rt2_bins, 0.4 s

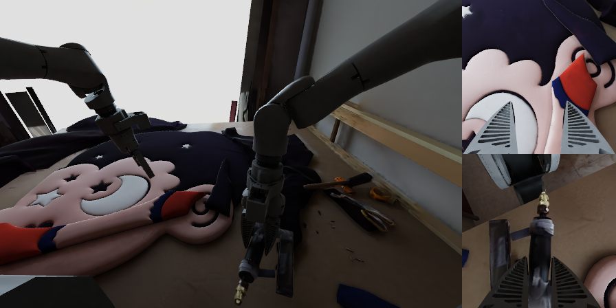R 78 -48 109, -18 5 -98, 35 94 -2, 45. L 357 350 162, 16 -17 -97, -73 -69 0, 97. Base. Camera -229 23 570, 86 0 -50, 0 -100 0

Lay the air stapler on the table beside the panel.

0 106 182 92 126 130 132 255 128 128 128 128 128 128 46 128 128 128
